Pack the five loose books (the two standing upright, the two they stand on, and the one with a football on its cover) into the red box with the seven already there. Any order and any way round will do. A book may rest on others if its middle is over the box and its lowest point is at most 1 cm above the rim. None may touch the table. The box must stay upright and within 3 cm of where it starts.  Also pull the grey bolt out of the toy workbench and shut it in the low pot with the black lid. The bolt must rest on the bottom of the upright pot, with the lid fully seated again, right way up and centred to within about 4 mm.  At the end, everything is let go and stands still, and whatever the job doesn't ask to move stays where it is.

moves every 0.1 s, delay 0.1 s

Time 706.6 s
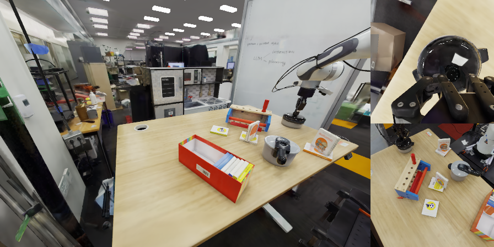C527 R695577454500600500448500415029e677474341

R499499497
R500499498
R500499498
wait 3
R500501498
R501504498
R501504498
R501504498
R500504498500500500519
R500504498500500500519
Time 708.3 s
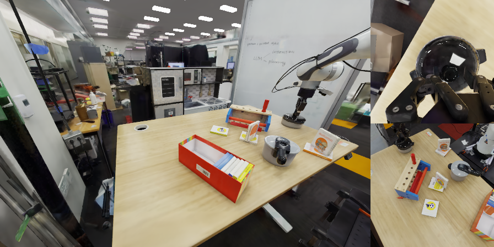C527 R695577453499600499448499415049e677474341

hold
hold
hold
hold
hold
R502488500
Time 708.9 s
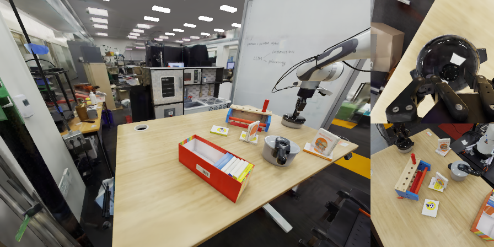C527 R695578453500600499448499415049e677473341

R502475499
R502467499
R503461498
R502470497
R503480496
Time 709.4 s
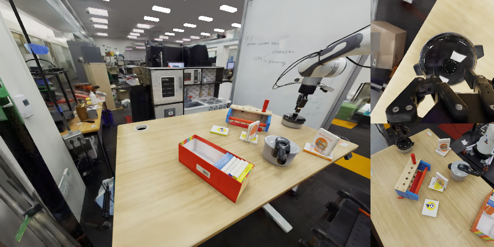C527 R695570454499600502448501414049e677471339

R503490496
R503495496
R503496497
R503496497
R503495499
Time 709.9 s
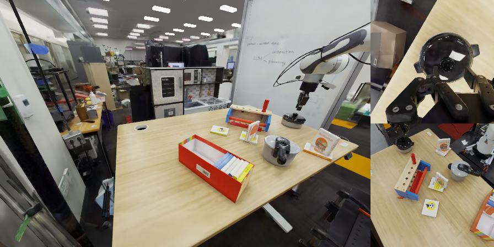C527 R695568453500600501448501415049e677470338

R502496501
R501498501
hold
R500502502
R500503502
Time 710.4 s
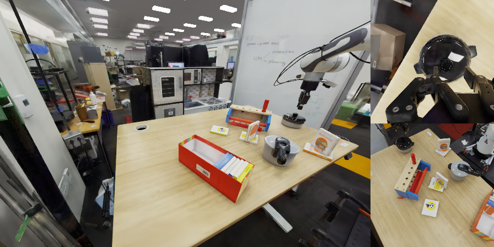C527 R695566453500600499448500415049e677471338

R501502502
R501502501
hold
hold
hold
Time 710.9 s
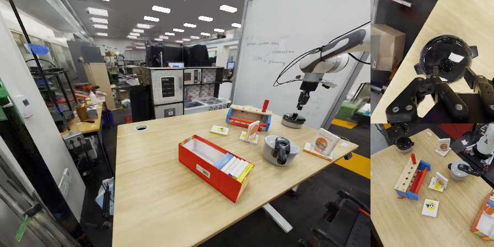C527 R695567453501600499448500415049e677471338

hold
R497494490501505501500
R494488480501510501500
R489485467501514501500
R485484455501516501500
R483485447501517501500
R483488443501517501500
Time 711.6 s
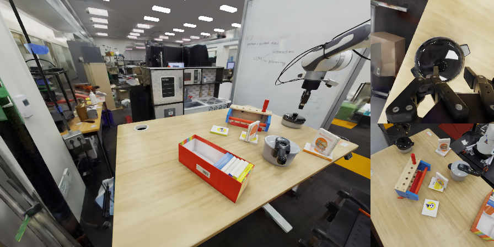C527 R694564448501600498436499423049e676467334

R483491442502518501500
R483493441502518501500
R483495441503518500500
R483496441503517500500
R482496441503517501500
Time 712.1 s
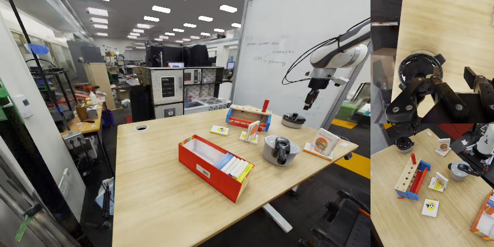C527 R689560430501600497418500442049e675457318

R482497441503517501500
R483497441503517501500
R483498442503517501500
R482499442503517501500
R481499442503517501500
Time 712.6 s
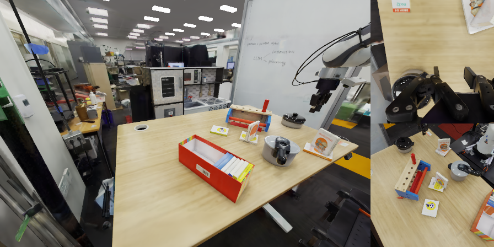C527 R685559415501600497408500460049e677451304

R480500443504517501500
R480500443504517501500
R480502443504517501500
R481502445504516500500
R485503456504512500500
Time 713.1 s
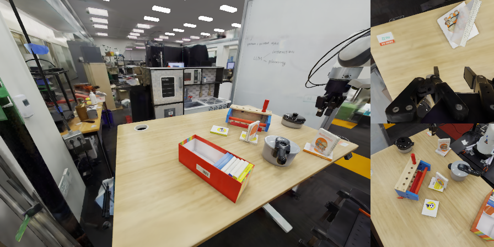C527 R680558397500600497401500485049e680448288

R487504461504510500500
R489505465503509500500
R491506467503509500500
R493507470503508500500
R495506477503505500500
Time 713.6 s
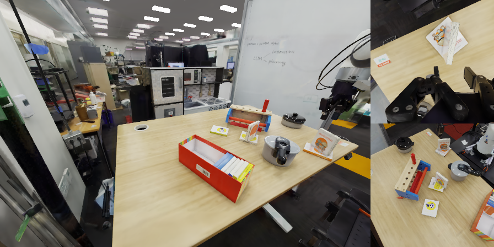C527 R676558388500600497400500497049e682448278

R496507480503504500500
R497508482503503500500
R496509482503503499500
R496510482503503499500
R496509482503504499500
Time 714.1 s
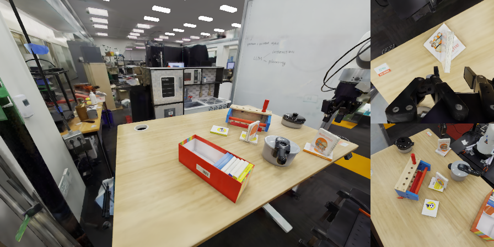C527 R675558383499600497400500503049e683448274

R496509482503504499500
R498508485503502499500
R499507488
R500506490
R500505491
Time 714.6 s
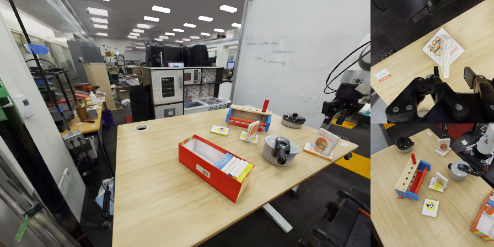C527 R674560381500600498400500507049e683448271

R499505491
R499505491
R499505491
R500503493
R500502496
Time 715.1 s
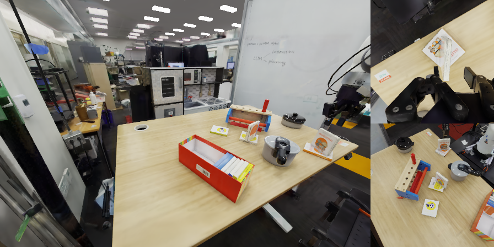C527 R674561379500600500400500506049e683449269

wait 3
R500500502
R500500502
R500500502
R500500502
R500500502
R500500502
R500500502
R501510502499501500500
R501519503499502500500
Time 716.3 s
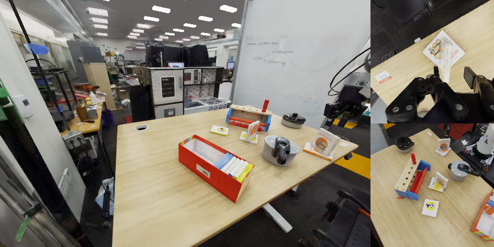C527 R674561378500600500400500506049e682449269

R501529503499503500491
R501536501499503501491
R501536499500502501494
R500533497
R500522497
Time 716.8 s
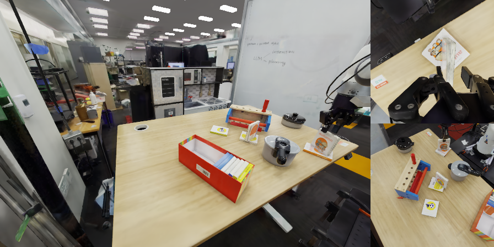C527 R674572379501600500400501508040e681448275

R500512497
R500504497
R500501497
R500501497500501502460
R500501497500501501460
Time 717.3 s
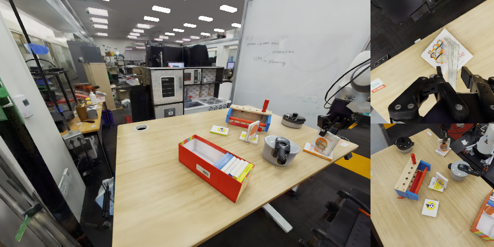C527 R675575379501600500400501509036e681448278

R498500497500500501464
R497500498500500501475
R497499498500500501486
R497499498500500501487
R497499498500500501487
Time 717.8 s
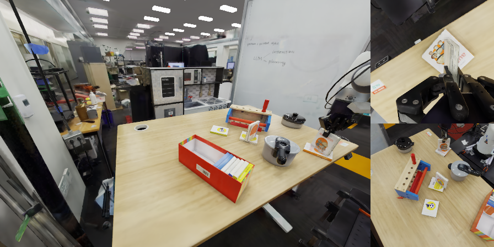C527 R675575379501600500400501509013e681448278

R498499499500500501487
R498499500
hold
hold
hold
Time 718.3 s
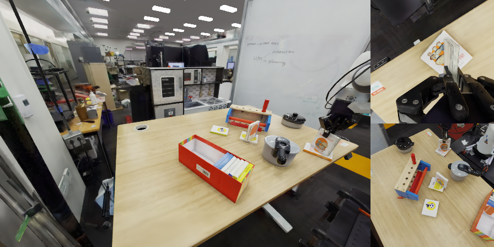C527 R674575378500600500400500510013e681448277

R500489501
R501479501
R501467500
R501458499
R501458500
R501463500
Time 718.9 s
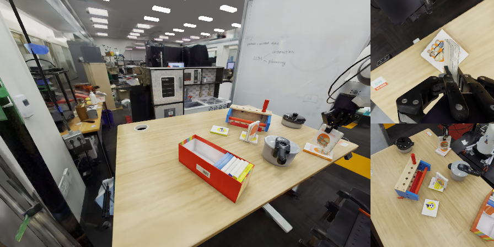C527 R674567379499600501400499510013e682448272

R501476500
R501487500
R501494500
R502497500497499498490
R502497501
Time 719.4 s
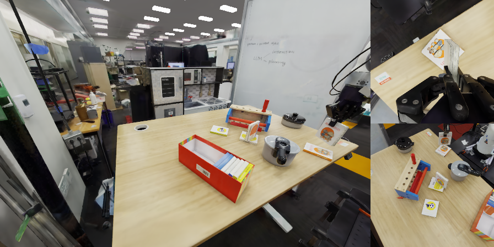C527 R674560378499600501400499510013e683449267

R502498502
R502500503
R502501502
R503502502
R503501501
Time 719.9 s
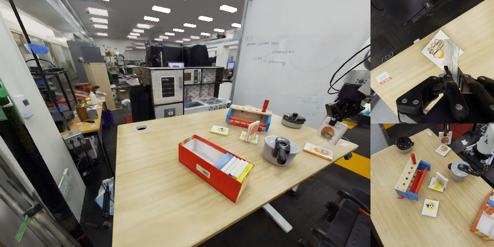C527 R673560379499600500400499509013e683449268

R503500500
R503500500
R503499499
R502499499
hold
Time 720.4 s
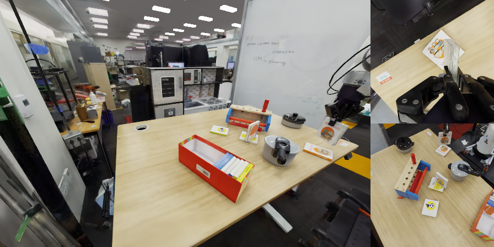C527 R674560379500600499400500509013e683449268

hold
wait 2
R494489498502495500490
R487478497503489500490
R476472493503484499490
R466470491504480499490
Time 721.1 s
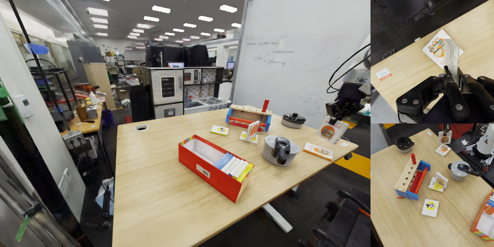C527 R673557379501600501400501503013e683449267

R458474489504479499490
R455479488504478499490
R454484487503478499490
R454488486503478499490
R454491486503478499490
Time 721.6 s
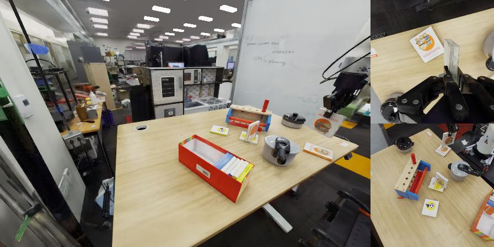C527 R658548376503600506403504477013e685451259

R454492486503478499490
R454494486503478499490
R453495486503478500490
R453495486503478500490
R452495487504478500490
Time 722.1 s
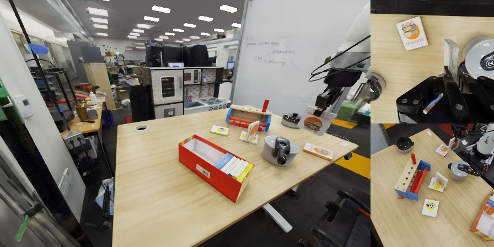C527 R640544370504599511414509450013e688452257

R451495488504478500490
R450495490504477501490
R449496492504477501490
R448496493504478501490
R447498494504478501490
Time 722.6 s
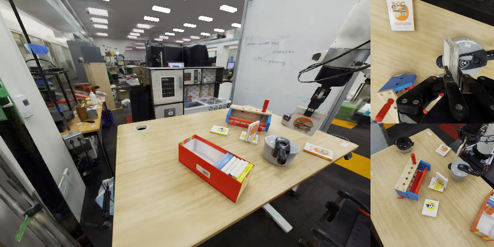C527 R623542365503599517432514428013e689452258

R446499494503478501490
R446500495503478500490
R445500495503477500490
R445501496503477500490
R445501496503477500490
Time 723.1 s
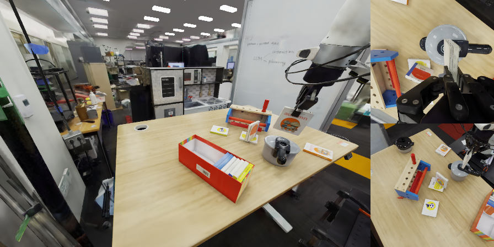C527 R606541360499598521454518413013e688451262

R445502496503478500490
R445502495503478500490
R444502495503478500490
R444502495503478500490
R443503495503477500490
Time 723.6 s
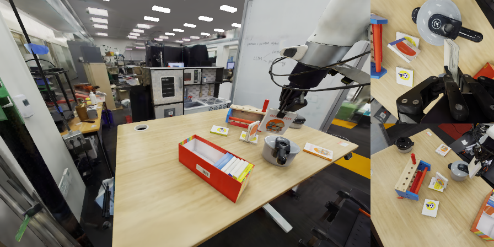C527 R591540356495597524477522405013e684449267

R443503495503477500490
R443504494503478500490
R443504494503478500490
R443505494503478500490
R443505493503477500490
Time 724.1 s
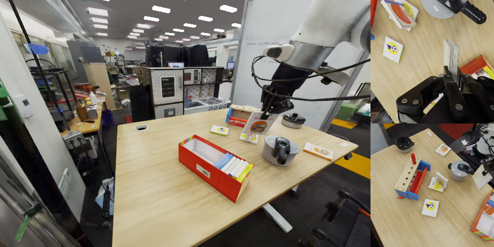C527 R572541352490596527507527404013e677448275

R442506493503477500490
R442507493503478500490
R442508493503478500490
R441508493503478500490
R441509493503477500490
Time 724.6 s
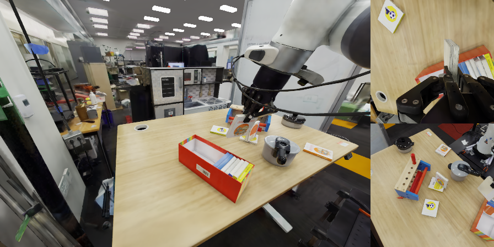C527 R556542348486595527531531410013e669448281

R443510493503478500490
R455509495502484500490
R459509495501486501490
R463509496501487501490
R465508496501487501490
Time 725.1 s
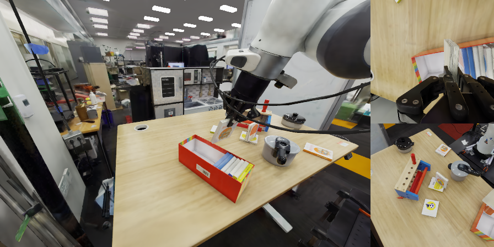C527 R541545345482595527552532421013e660450287

R468508496501489501490
R471509496501490502490
R475509497501492502490
R478509497501493502490
R480509497501493502490
